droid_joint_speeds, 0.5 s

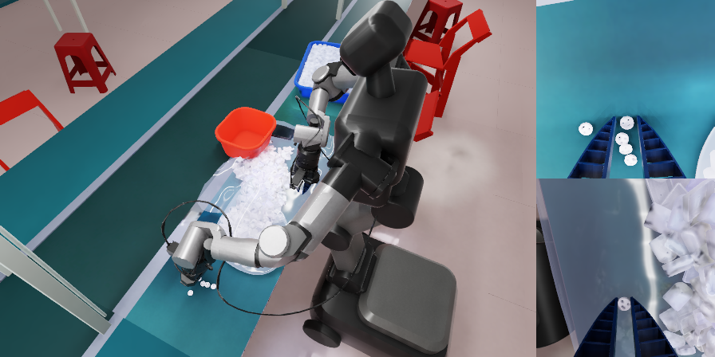R joints -62 -30 86 -115 131 -76 107, 197 -3 13, 2 14 -99, 100 -9 0, 16. L joints -25 61 -19 -60 -113 -69 -74, 379 504 11, 14 -1 -99, -9 -100 0, 27. Camera -39 816 1097, 28 -58 -77, -90 -43 0

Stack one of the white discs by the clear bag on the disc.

[-0.08, -0.01, 0.05, -0.01, -0.06, 0.05, 0.05, 0.74, 0.00, 0.01, 0.00, 0.00, 0.01, 0.00, 0.04, 0.89]
